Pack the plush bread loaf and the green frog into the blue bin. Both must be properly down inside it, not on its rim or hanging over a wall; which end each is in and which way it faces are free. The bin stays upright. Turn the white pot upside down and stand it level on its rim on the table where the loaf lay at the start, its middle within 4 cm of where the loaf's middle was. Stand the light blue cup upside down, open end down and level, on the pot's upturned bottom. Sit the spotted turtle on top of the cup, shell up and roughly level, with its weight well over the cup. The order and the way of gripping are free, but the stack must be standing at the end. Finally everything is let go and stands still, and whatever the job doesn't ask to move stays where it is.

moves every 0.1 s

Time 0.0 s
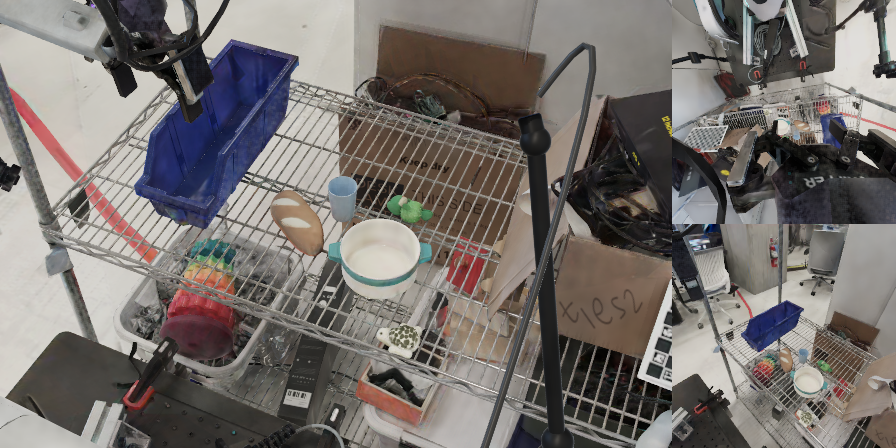C547 R454648432511599501418509557089e414586315

R506513506500495500500
R511526511500491500500
R517537516500486500500
R515531514499488500500
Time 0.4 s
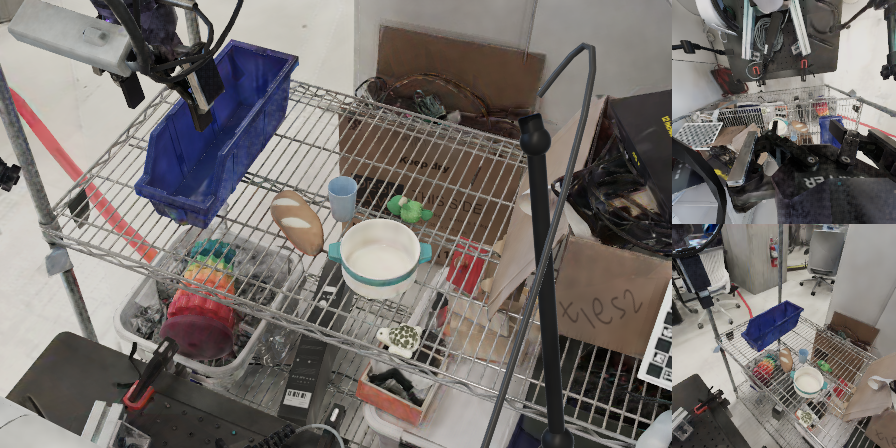C547 R456655434511599501414508551089e415586317

R517532515499487499500
R518532517500486498500
R520536519500484498500
R516528514500487499500
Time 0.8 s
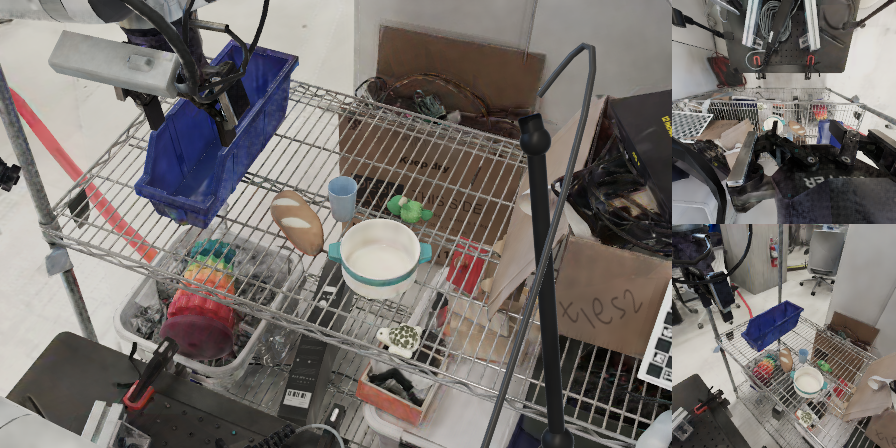C547 R460665438511599502409509540089e419584322

R517530514500487499500
R518532516500485499500
R520536519500483498500
R515529515500487498500
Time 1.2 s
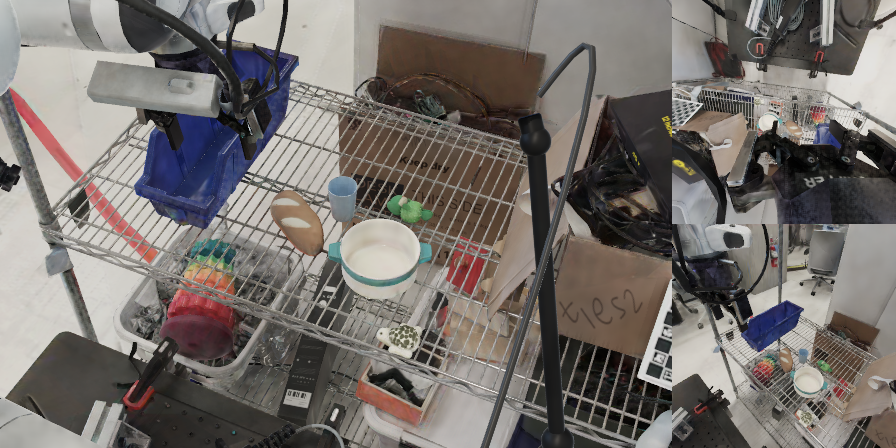C547 R465675442511599502404509528089e422583328

R517530517500487499480
R519530519500485499480
R522534521500483499482
R518526517500487499492
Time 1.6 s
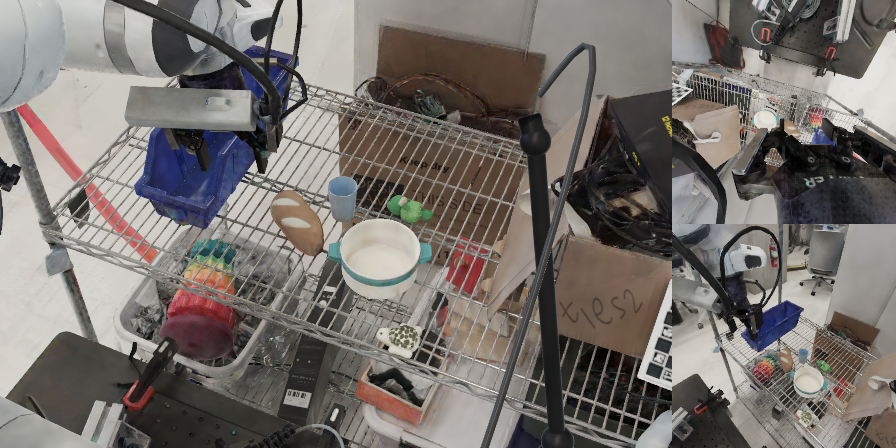C547 R469684447510599503402510516068e427582335

R520526520500487499500
R523525524501485498500
R528526529501483498500
R523519524500487498500
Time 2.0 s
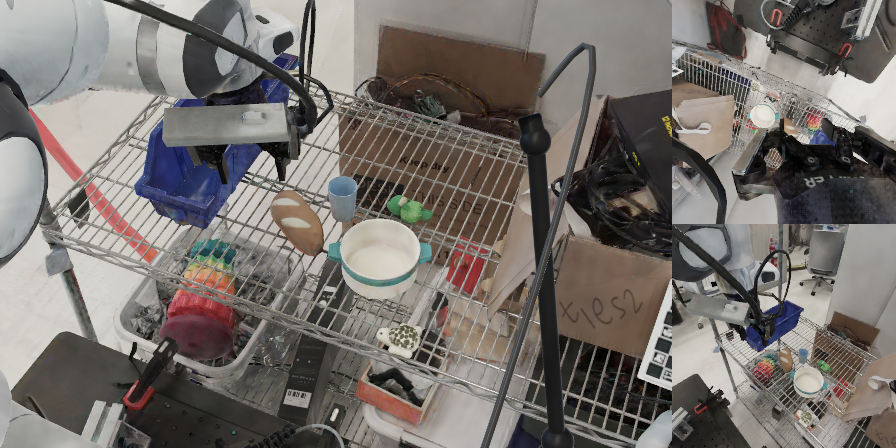C547 R474692451510599504401510504068e431582342

R525520526500487499500
R528520530500485499500
R532523533500483498500
R528518527500487498500
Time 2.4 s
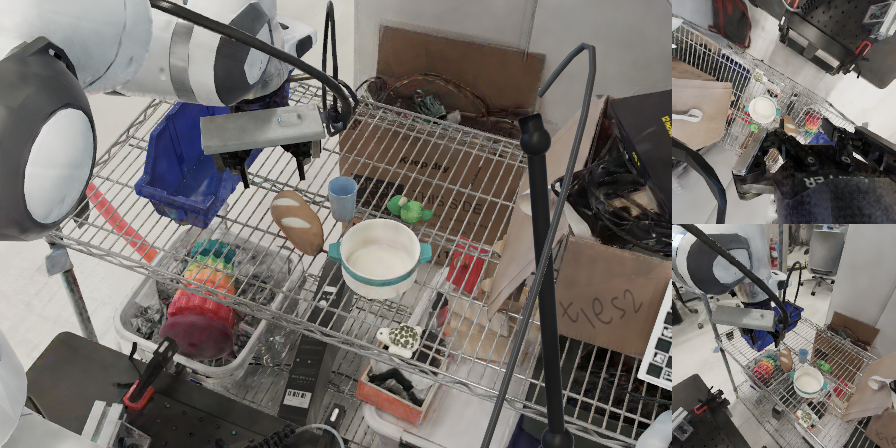C547 R481699457510599505401510490068e437584352

R529520529500487498500
R531521531500485499500
R534523534500483498500
R529518528500487499500
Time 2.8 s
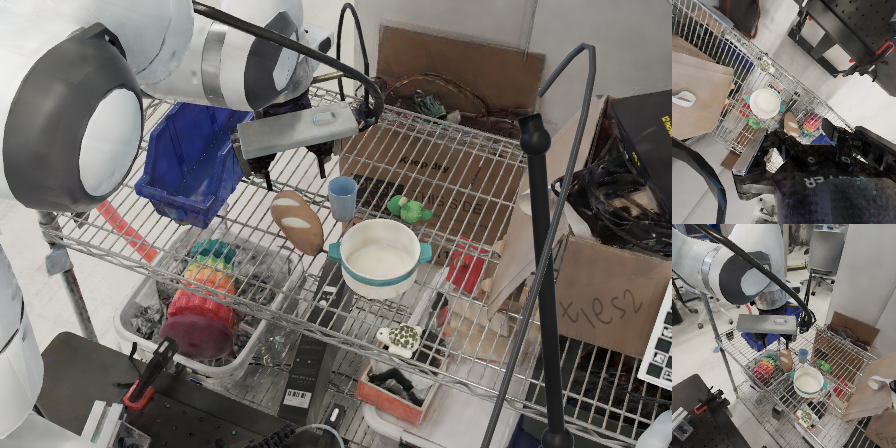C547 R486705463509599506403510478068e441586360

R530520529500487498500
R532521531500485498500
R535523534500483498500
R529518528500487498500
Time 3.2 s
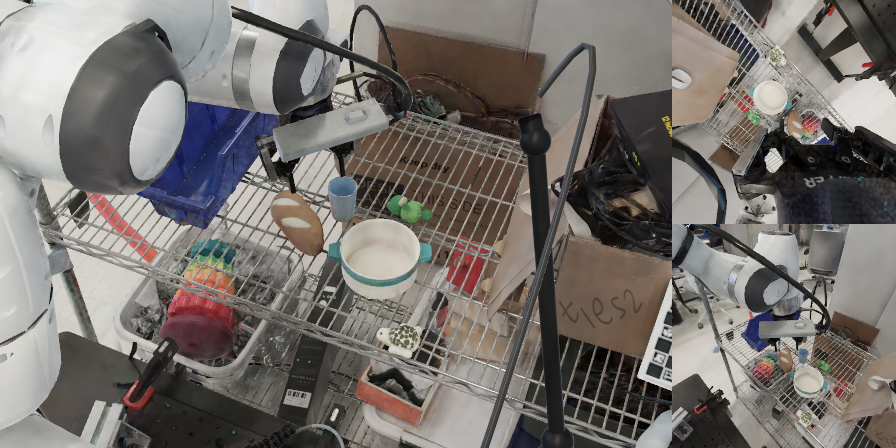C547 R494713470508599506407510464068e448591369

R530521529501487499500
R532522531501486498500
R535524534501484498500
R529519528501487498500
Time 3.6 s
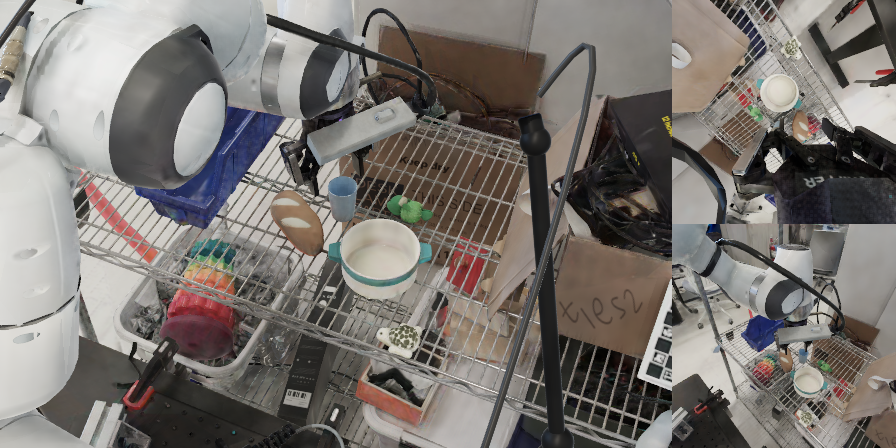C547 R501719477508599506412510453068e453597377

R529520530501486499500
R530522532501485499500
R533524536501483499500
R527519530501487499500
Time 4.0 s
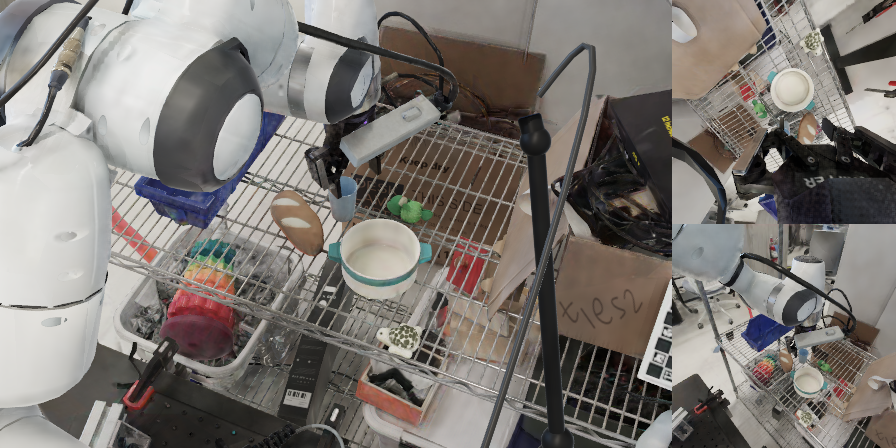C547 R507725482507599507418510443068e458603383

R528521531500487499500
R529522532500485499500
R531523535500483499500
R526518528500487499500
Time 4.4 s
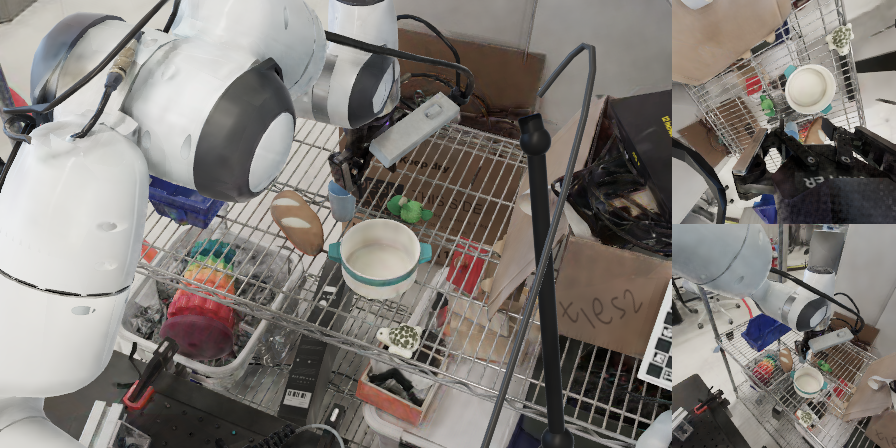C547 R514732489507599508427511433068e464611389

R527520528499487500500
R528521529499486500500
R530522531499484500500
R526518527499487500500
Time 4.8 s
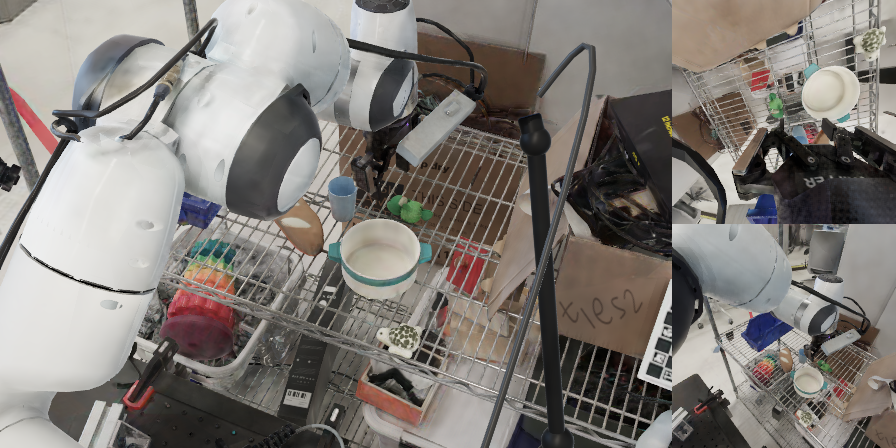C547 R521740496507599508437511423068e470622394

R524517525499488500500
R522514523500490500500
R520512522500490500500
R518510519500491500500
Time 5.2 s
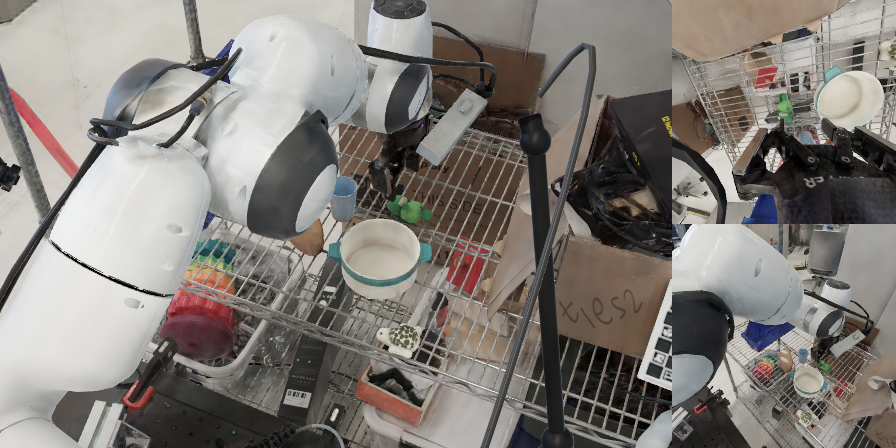C547 R526744501506599509443510418068e473630398

R516508516500493500500
R514506514500494500500
R512504512500494500500
R511503511500494500500
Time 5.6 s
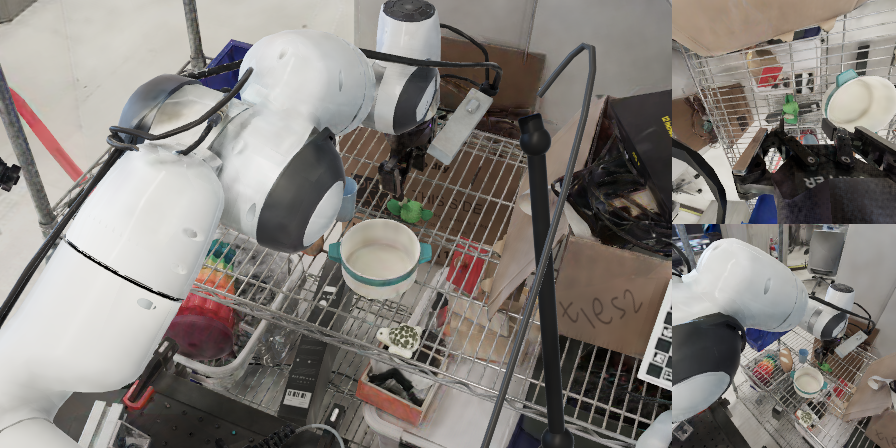C547 R529747504506599509448511415068e475637400

R511503510499495500500
R511503510499495500500
R509502509500496500500
R508500507500497500500
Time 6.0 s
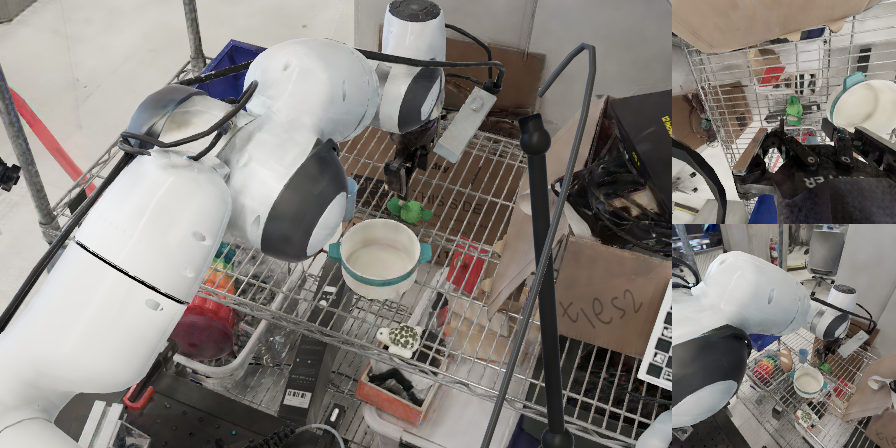C547 R530749506505599509450510414068e475641401

R506499505
R505497504
R504497503
R503497503
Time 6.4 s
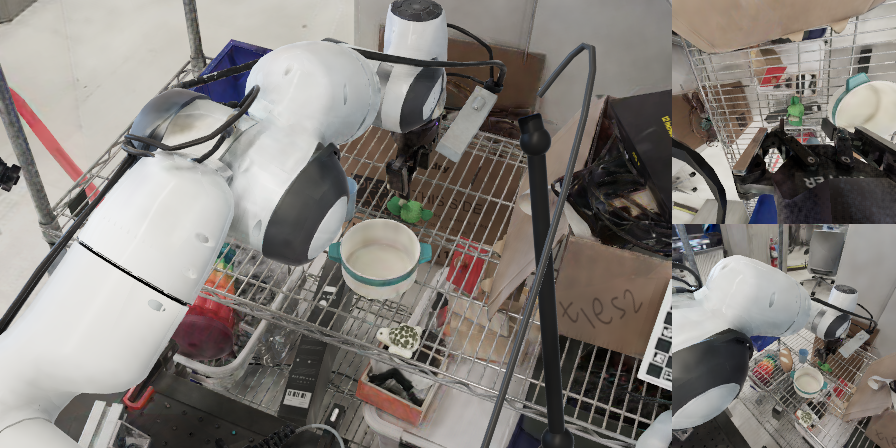C547 R531749507505599509451510413068e476642401

R503498502
R502499501
hold
hold
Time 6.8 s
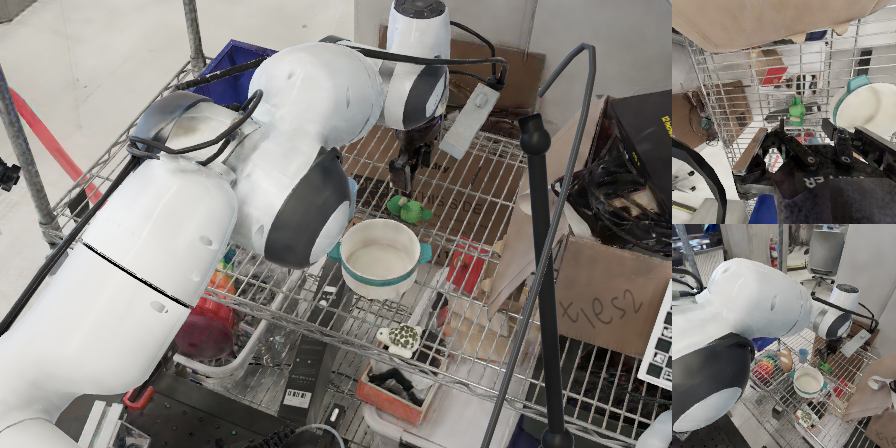C547 R532748507505599509452510413068e476643401

hold
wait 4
R501513504501498499500
R501526509502497498500
R502535513503496497500
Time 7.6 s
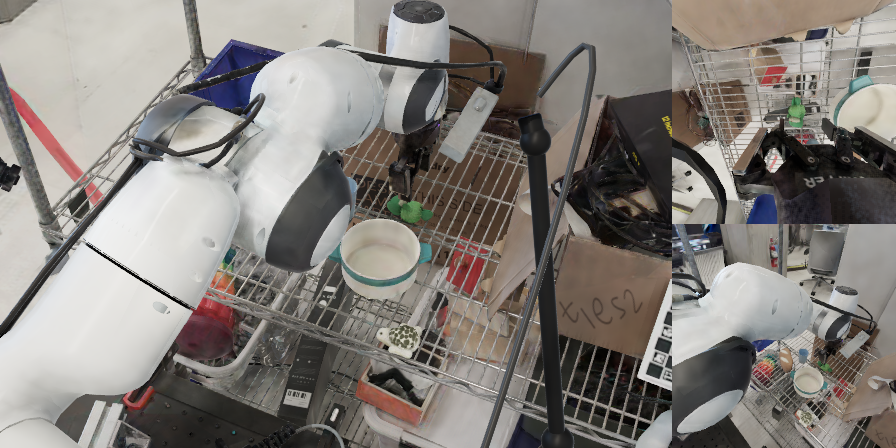C547 R532752507505600508454509412068e476645401

R503531514504497497500
R504529514504498497500
R504524513503499498500
R505520512503500498500
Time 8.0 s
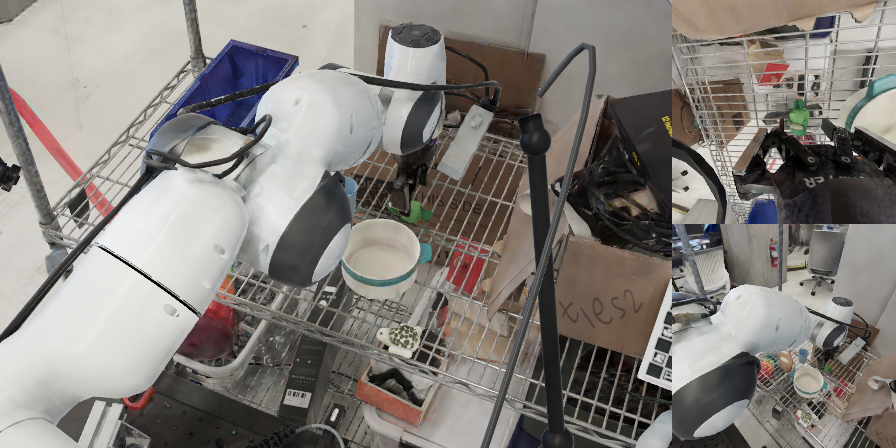C547 R532761508505599509455510411068e477653403

R505517512503500498500
R504515511503500498500
R503512511503499498500
R503511510503499498500
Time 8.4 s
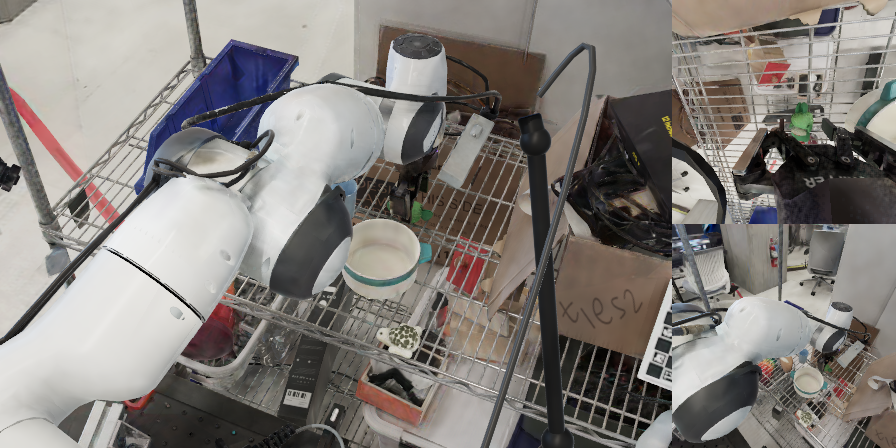C547 R533765509505599510455511411068e477658403

R503510510503499498500
R502510510502500498500
R502509510502500498500
R501507509502500498500
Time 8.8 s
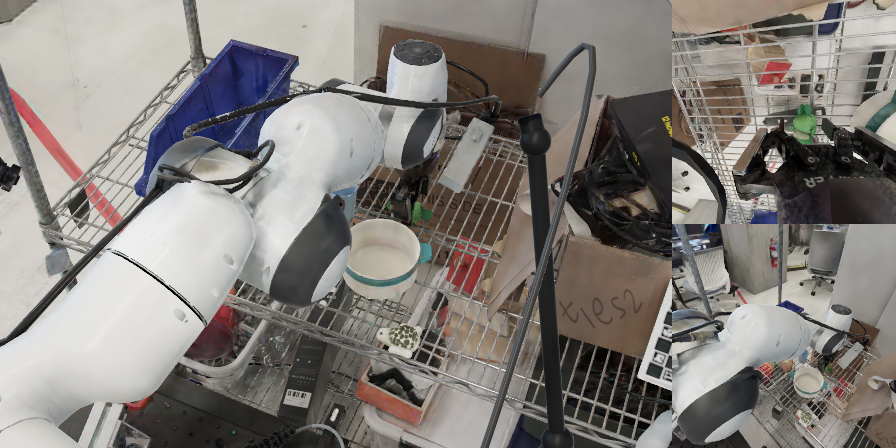C547 R533768510505599510455511411068e477661404

R501504507
R501502506
R501500506
R501500506
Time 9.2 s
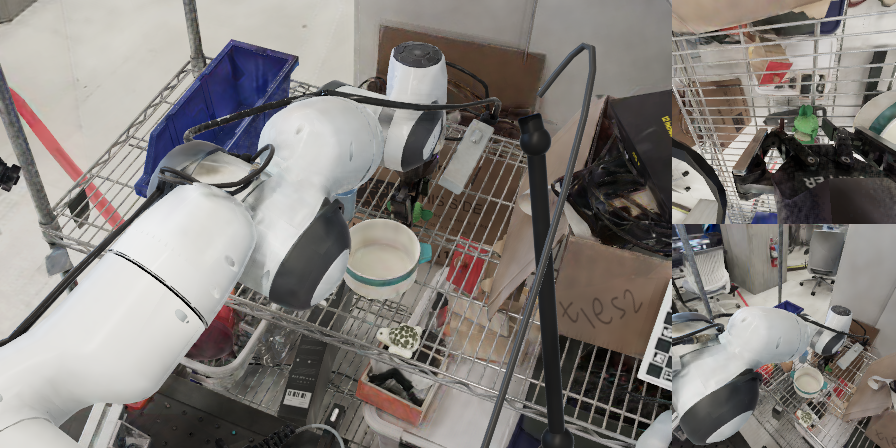C547 R533768510505599511455512411068e476662404

R500500506
R500501505
R501501503
R502501502
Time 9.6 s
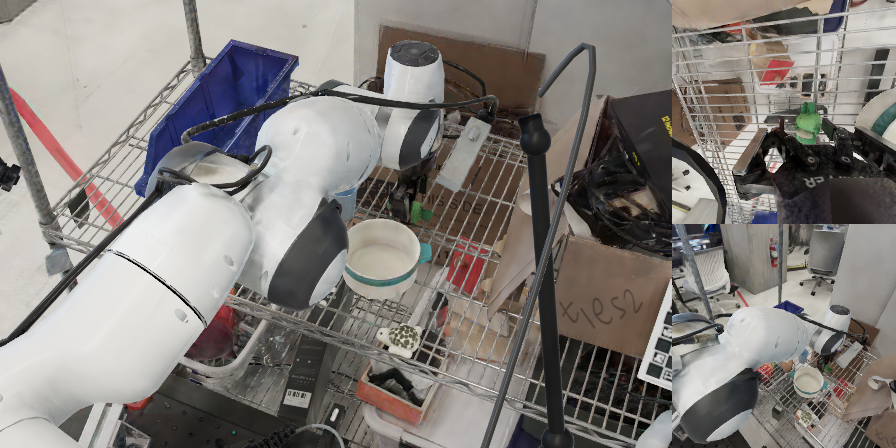C547 R533768512506599511456513411068e476663404

R503500501
R502500500
hold
hold
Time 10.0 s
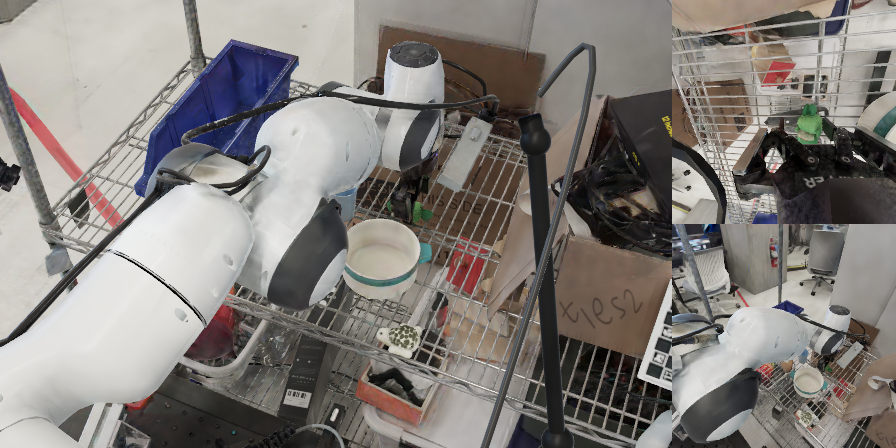C547 R534768512507599512456514411068e476663404

hold
hold
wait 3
R498500500500500500460
R498500500500500500460
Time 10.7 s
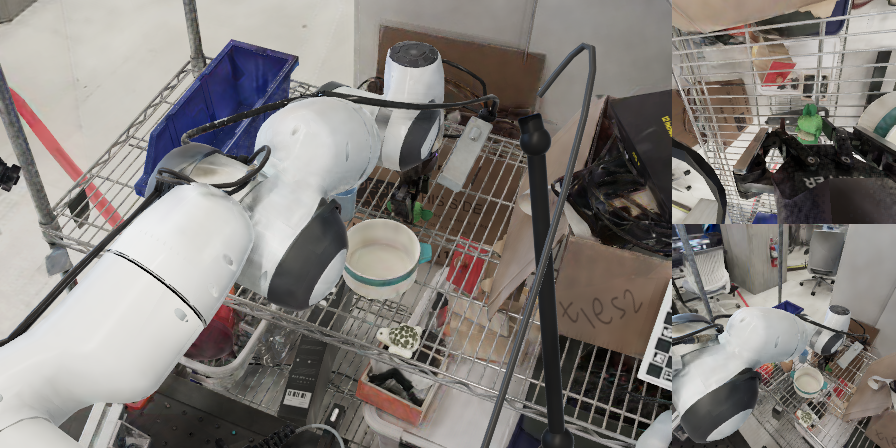C547 R534768512507599512456514411066e476663404

R498500499500500500460
R499500499500500500460
R500500498500500500460
R500499498500500500463
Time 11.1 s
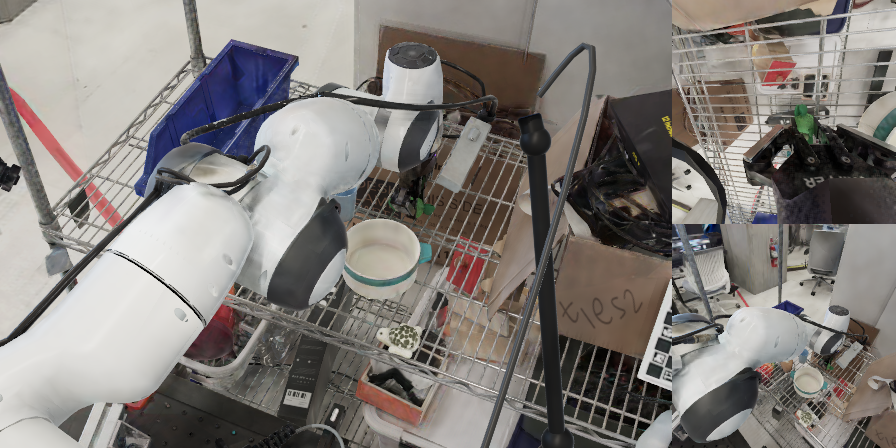C547 R533769512508599512456514411032e476663404

R500499498500500501469
R500498498500500501469
R500498499500500501469
R500498499
R500498499
R500498499
R499498499
R499499499
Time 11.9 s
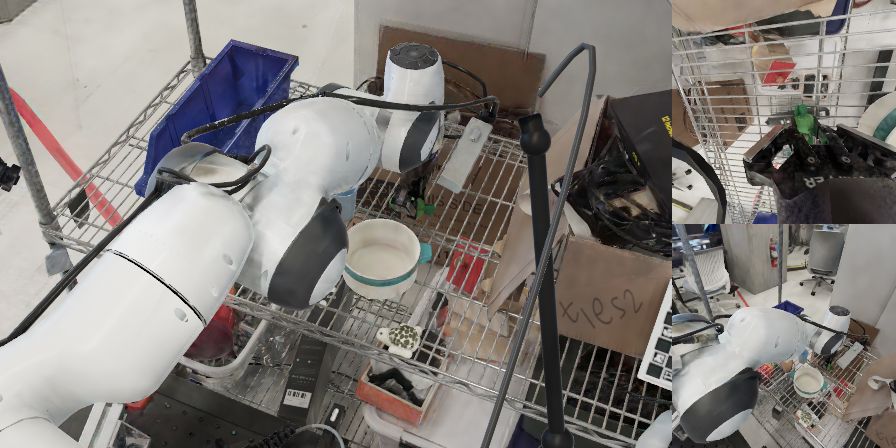C547 R534769512507599512456514411032e476663404

R498499499
hold
hold
hold
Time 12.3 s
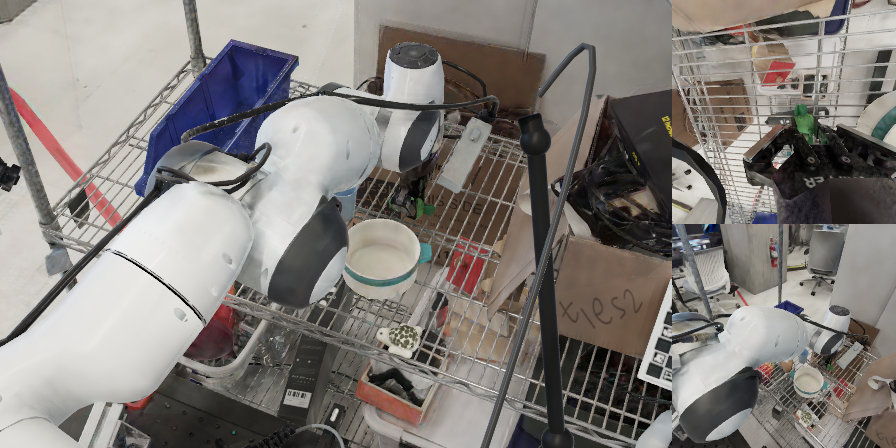C547 R533768512507599512456514411032e476662404

hold
hold
R498478498
R496456495
R489439496500499499490
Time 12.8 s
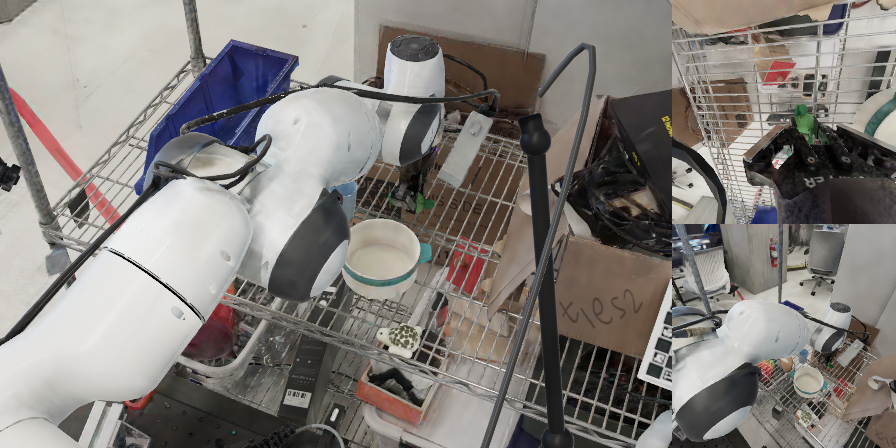C547 R533763512507599513456514411032e476657404

R482429496501498498490
R472429497501496498490
R465433498502496497490
R461440499502495497490
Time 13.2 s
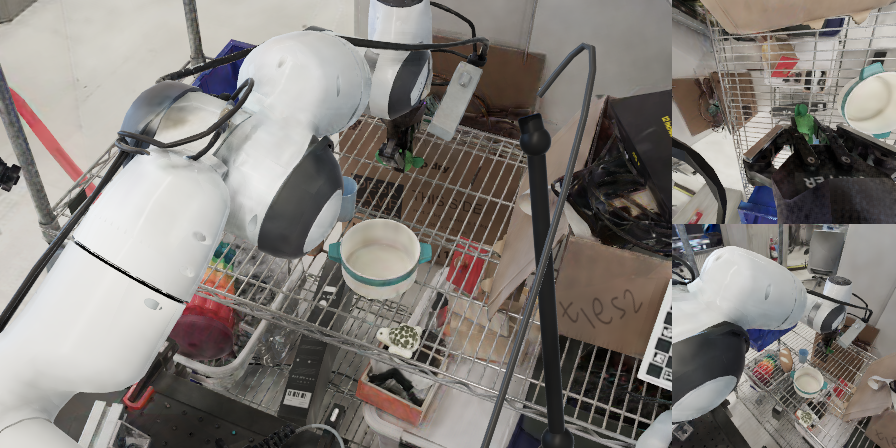C547 R526741514507599516461517410032e474638401

R460444500503495496490
R460456502503496495490
R461466503503496495490
R467477503502498495490
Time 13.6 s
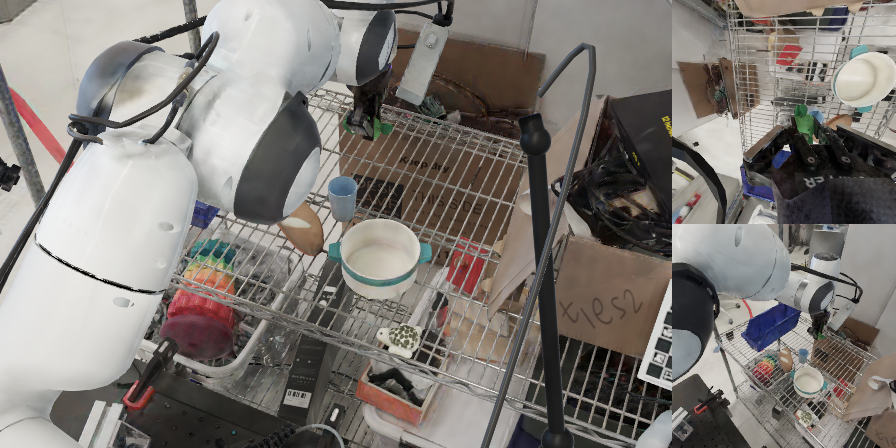C547 R514727516507598519467520408032e469625397

R467487505502498495490
R466493508503498494490
R465496511503498494490
R462497512503498495490
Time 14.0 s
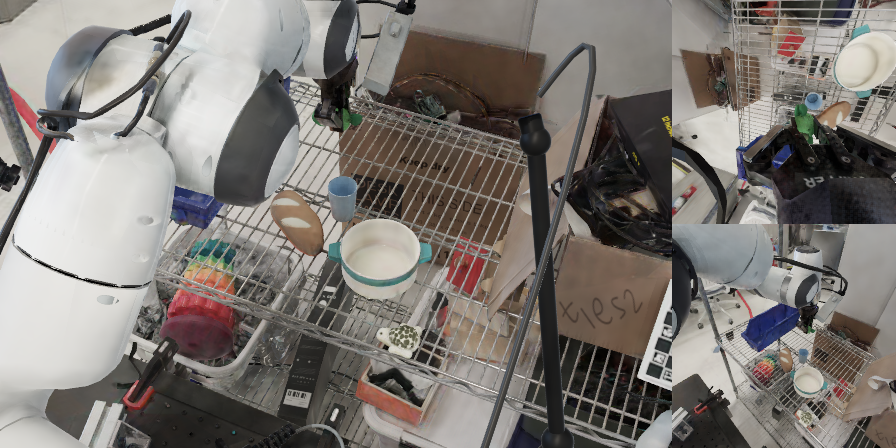C547 R500724518508597521472522407032e464620397

R460497514504498495490
R461497515504498495490
R461497515504498495490
R460497515504499495490
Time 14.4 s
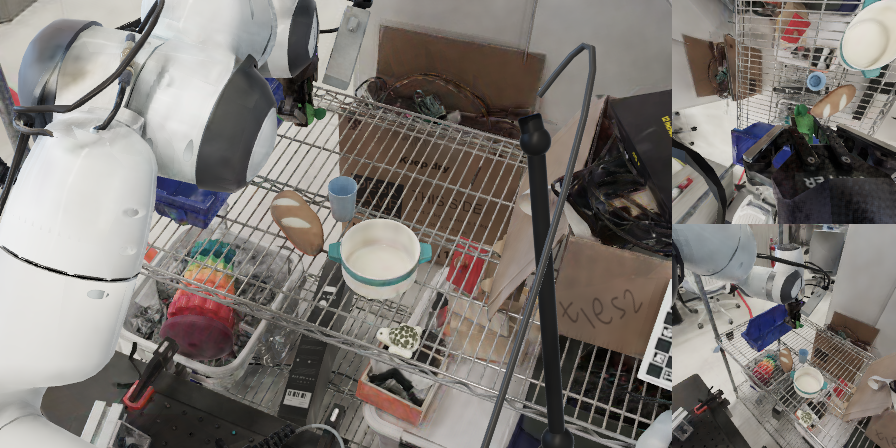C547 R486724522509597524477525406032e459618397

R460497516504499495490
R460497516505498495490
R461497517505498495490
R462498516505498495490
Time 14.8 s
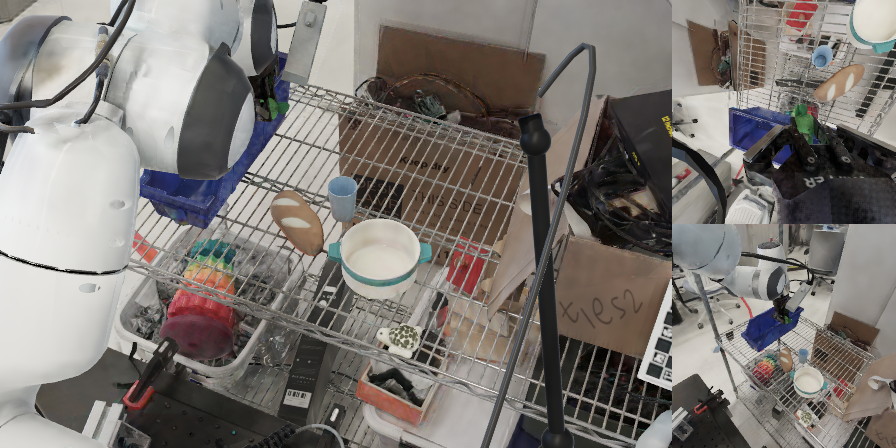C547 R471724525510596527481528406032e454617399

R462499517505498495490
R462501517505498495490
R465501517505499495490
R477501515504500495490
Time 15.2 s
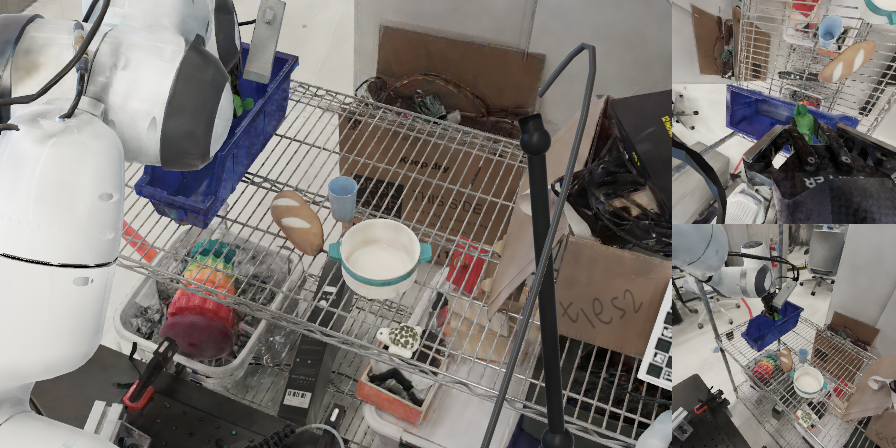C547 R457725528510595529486530406032e449617400

R482502515504500495490
R487503515504500495490
R488503515504500496490
R489504515504501496490
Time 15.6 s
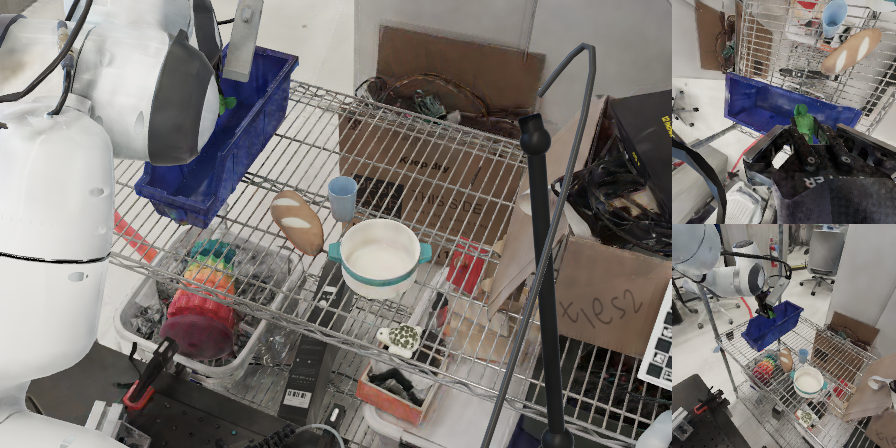C547 R451725529511595530488531406032e446617401

R491505516504501497490
R494505516504501497490
R495505516504501497490
R496505516505501497490
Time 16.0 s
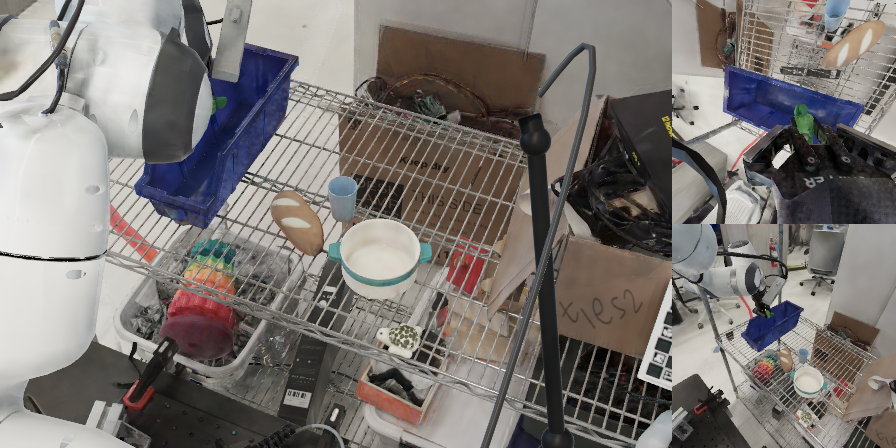C547 R447726530511594531489532406032e444617402

R496505516505501497490
R495506516504501497490
R498505515504501497490
R500504515504501497490
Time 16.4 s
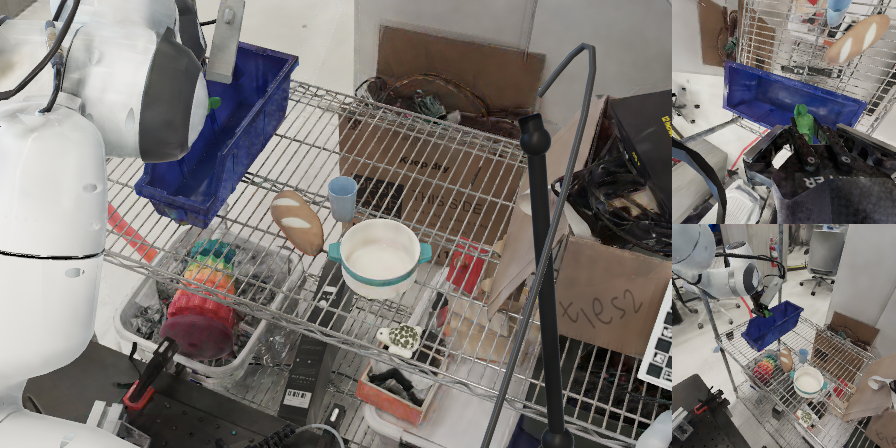C547 R445726530512594532490533406032e443617402

R503503515504502497490
R504503514503502497490
R504503514503502498490
R503503514503502498490
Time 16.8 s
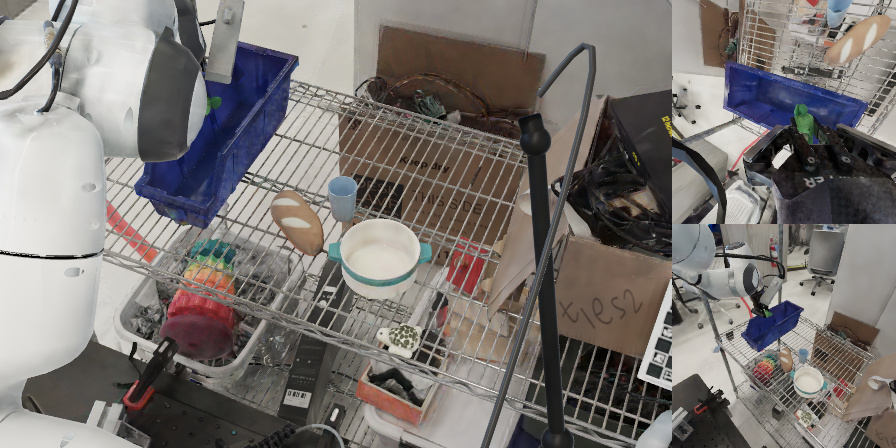C547 R445726531513594532490534406032e443617402

R502503514503501498490
R501502512
R501501508
R501500505
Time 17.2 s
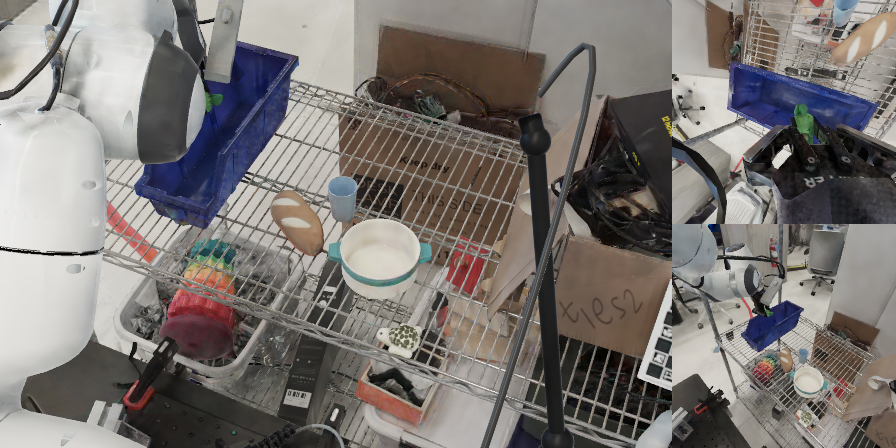C547 R446727534514593534490536407032e442619404

R501499502
hold
R500499498
R500500497
R500500497
R500500497
R500500497
R500500497
R500500497
R500500497
R503513504501501500490
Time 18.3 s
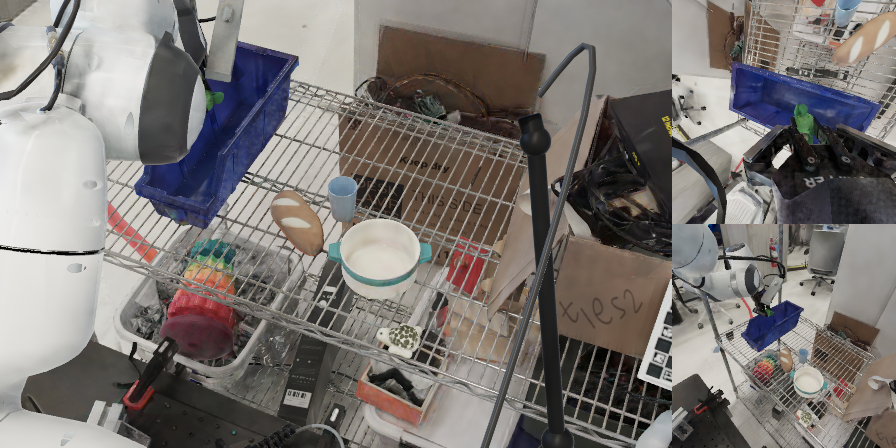C547 R446727534514593534490536407032e443621404

R506525512
R507533517502502499490
R508541524503502499490
R507544529503502499490
